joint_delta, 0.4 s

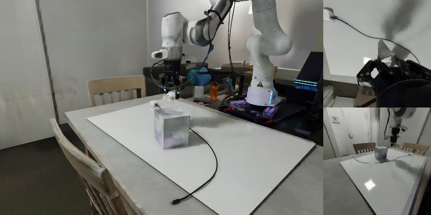R joints -10 21 3 -112 -2 132 -20, 603 -81 163, -3 -1 -100, -21 98 0, 52. Camera 1177 637 421, -55 -77 -32, -81 58 0

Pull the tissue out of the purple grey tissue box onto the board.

R490585508453496644458460
